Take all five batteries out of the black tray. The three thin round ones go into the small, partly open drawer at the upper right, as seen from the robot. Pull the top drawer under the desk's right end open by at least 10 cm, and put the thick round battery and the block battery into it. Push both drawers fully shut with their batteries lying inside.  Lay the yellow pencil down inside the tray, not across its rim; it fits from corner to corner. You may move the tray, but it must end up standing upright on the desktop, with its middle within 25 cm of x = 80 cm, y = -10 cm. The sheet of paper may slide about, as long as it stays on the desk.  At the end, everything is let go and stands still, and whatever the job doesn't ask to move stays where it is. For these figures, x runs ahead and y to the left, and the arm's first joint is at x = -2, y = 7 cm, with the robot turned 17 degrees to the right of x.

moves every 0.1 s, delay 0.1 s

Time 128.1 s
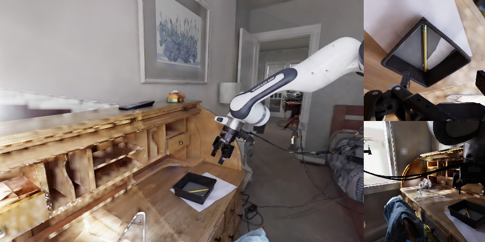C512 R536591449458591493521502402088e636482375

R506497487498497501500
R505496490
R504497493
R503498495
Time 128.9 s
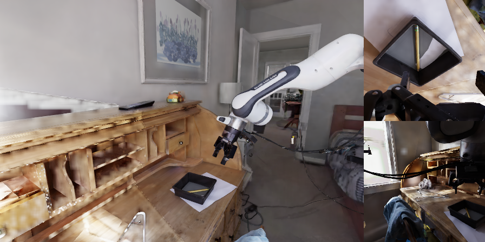C512 R538590445458590490523500403088e637480373

R499501501
R499501502
R499501502
R499501502
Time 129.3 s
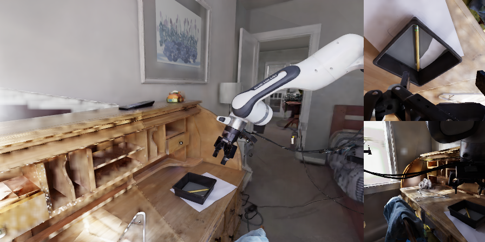C512 R538590445458590490523500403088e637480373

R499501501
R499501501
R499501501
R499501501
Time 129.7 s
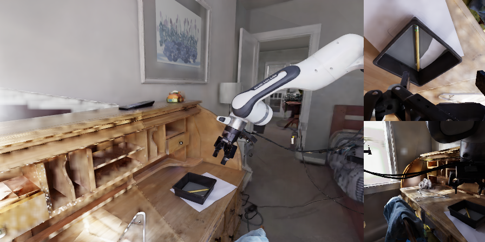C512 R538590445458590490523500403088e637480373

R499501501
R499501501
R499501501
R499501501
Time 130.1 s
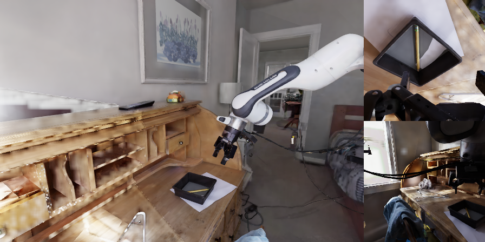C512 R538590445458590490523500403088e637480373

R499501501
R499501501
R499500501
R499500502
done
